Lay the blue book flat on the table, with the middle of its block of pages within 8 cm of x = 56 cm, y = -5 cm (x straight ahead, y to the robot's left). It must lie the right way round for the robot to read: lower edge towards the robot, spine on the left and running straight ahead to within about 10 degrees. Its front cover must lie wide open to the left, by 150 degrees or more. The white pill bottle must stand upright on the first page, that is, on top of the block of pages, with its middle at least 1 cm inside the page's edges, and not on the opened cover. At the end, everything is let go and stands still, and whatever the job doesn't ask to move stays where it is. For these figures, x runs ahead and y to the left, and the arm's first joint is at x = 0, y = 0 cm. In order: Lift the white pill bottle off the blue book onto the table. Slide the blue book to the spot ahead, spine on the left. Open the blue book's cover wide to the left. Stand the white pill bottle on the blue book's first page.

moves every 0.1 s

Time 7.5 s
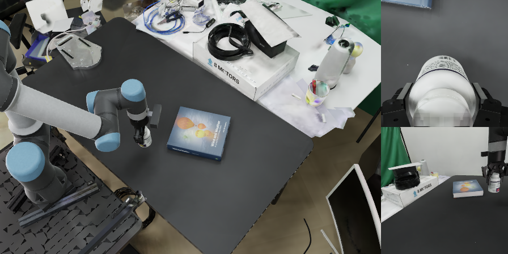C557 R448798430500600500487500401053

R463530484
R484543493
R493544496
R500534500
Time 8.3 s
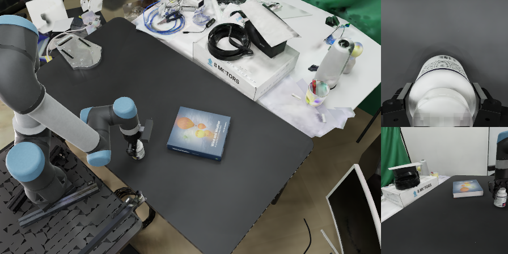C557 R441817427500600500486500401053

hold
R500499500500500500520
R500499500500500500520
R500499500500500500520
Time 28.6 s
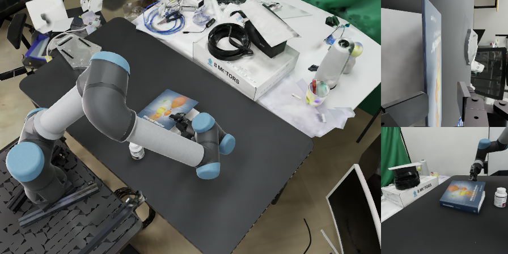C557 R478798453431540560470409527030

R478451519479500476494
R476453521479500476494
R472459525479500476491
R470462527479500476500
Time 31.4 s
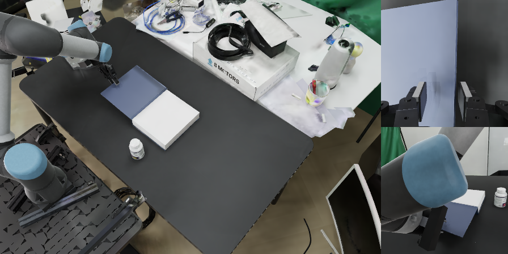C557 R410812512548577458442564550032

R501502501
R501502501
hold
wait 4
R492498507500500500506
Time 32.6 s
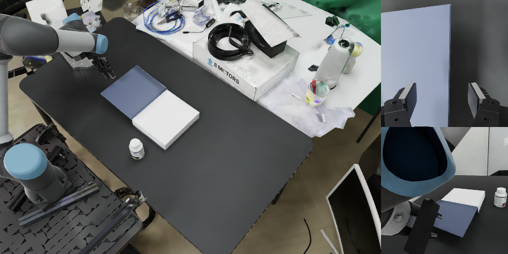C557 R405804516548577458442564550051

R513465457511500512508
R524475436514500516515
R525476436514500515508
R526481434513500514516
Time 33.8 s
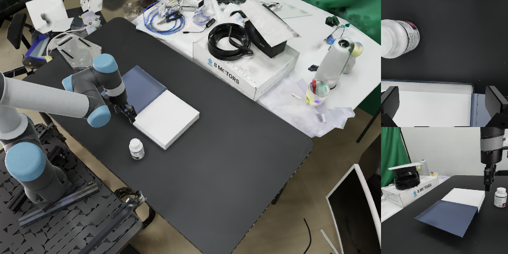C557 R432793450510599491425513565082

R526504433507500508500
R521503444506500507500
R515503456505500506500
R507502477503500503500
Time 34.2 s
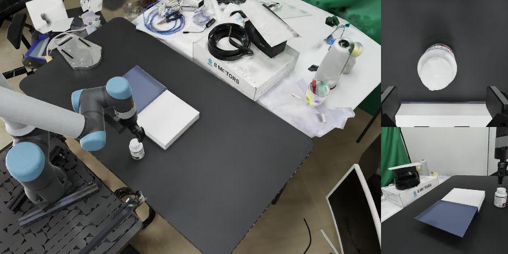C557 R441794429501600499425502566084

R502501490
R498500500
R497500501
R497500501
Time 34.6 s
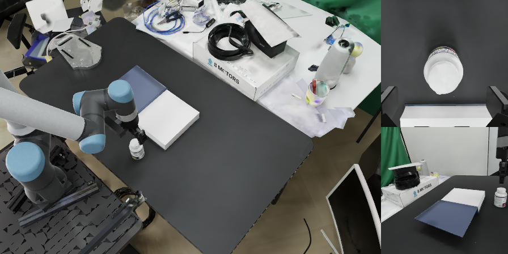C557 R441794427500600500425500566084

R497500500
R498500500
hold
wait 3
R500516500
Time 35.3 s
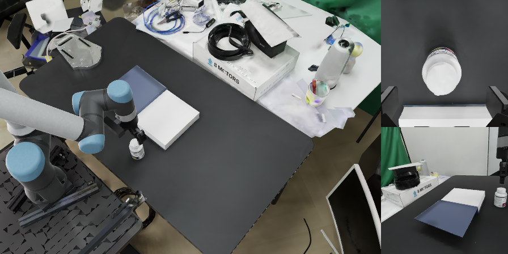C557 R441794427500600500425500566084

R501532500
R501548501
R501550501
R500544501
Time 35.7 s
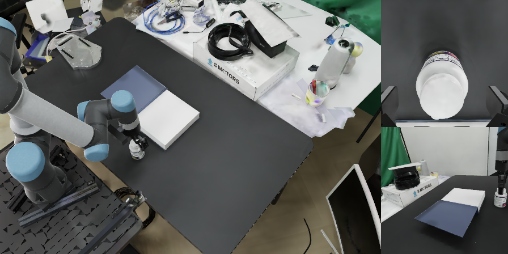C557 R441809427500600500425500566084

R500535500
R500519500
R499509500
hold
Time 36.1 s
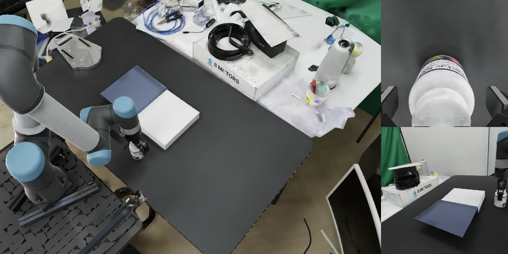C557 R441816427500600500425500566084

hold
hold
R500500500500500500460
R500500500500500500460
R500500500500500500460
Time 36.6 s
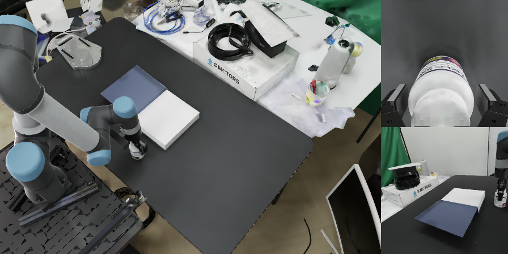C557 R441816427500600500425500566065

R500500500500500500475
R500500500500500500487
R500500500500500500487
R500500500500500500488
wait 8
R500484500
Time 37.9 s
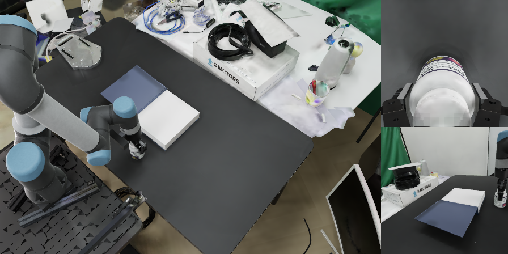C557 R441816427500600500425500566053

R500469500
R506452507
R512449514
R525458533
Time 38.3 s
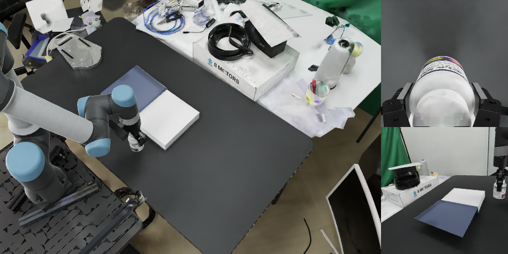C557 R443801430500600500425500566053

R534470547
R541486560
R543493561
R543500562
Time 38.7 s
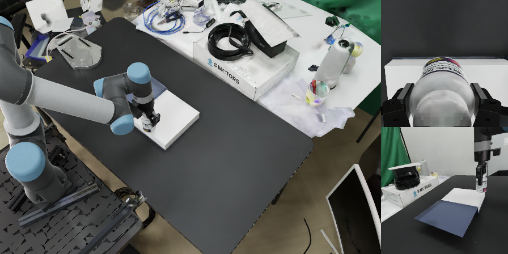C557 R457795450500600500425500566053

R543501561
R530516543
R518530525
R505532507
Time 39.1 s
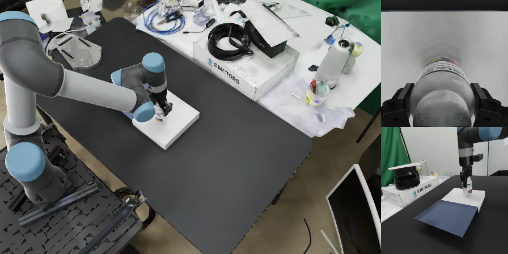C557 R466801464500600500425500566053

R503523504
R501511501
R501506500
hold
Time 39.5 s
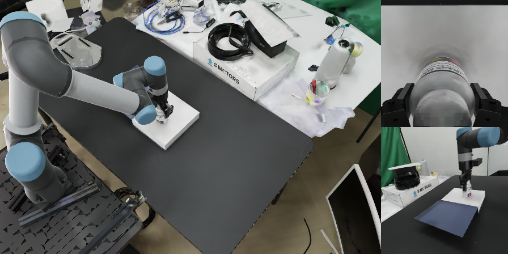C557 R466805465500600500425500566053

hold
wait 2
R500501500500500500520
R500501500500500500520
R500501500500500500520
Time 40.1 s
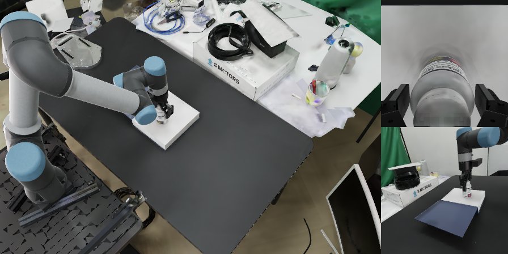C557 R467805465500600500425500566068

R500501500500500500509
hold
hold
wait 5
R500486500500500500513
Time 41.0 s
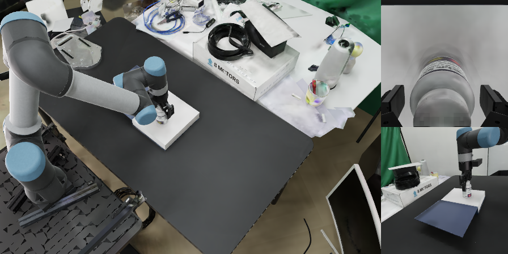C557 R466805465500600500425500566073

R500471500500500500513
R501449500500500500511
R502438501
R502439501
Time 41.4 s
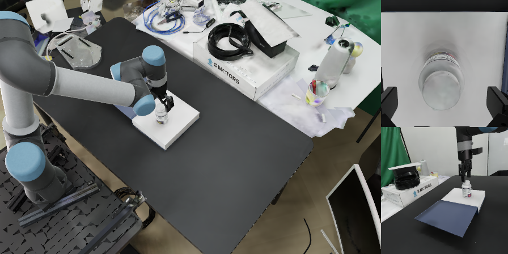C557 R466789464499600500425500566085

R502449501
R502471501
R502485501
R502495501
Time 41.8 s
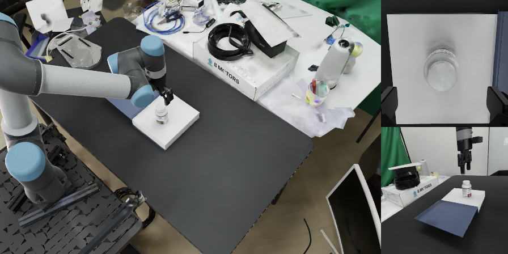C557 R466780464500600500425500566085

R502496501
R502496501
R501496501
R501497500
R501498500
hold
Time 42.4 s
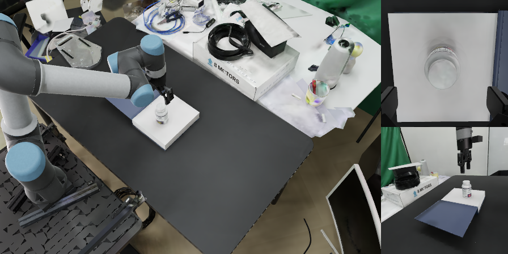C557 R466779465500600500425500566085

hold
hold
hold
hold
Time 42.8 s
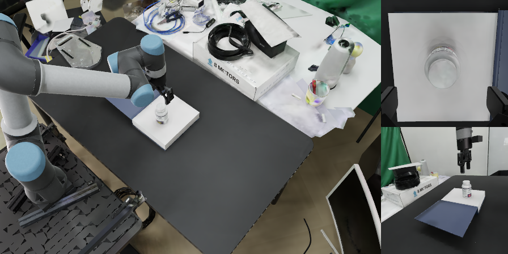C557 R467779465500600500425500566085

hold
hold
hold
hold
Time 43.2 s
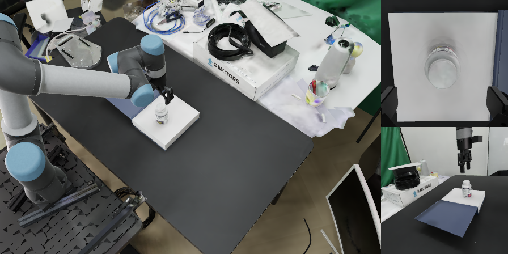C557 R467779465500600500425500566085

hold
hold
hold
hold
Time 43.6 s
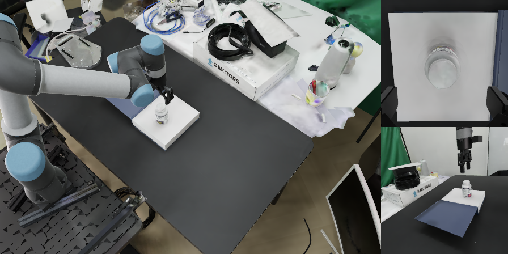C557 R467779465500600500425500566085

done
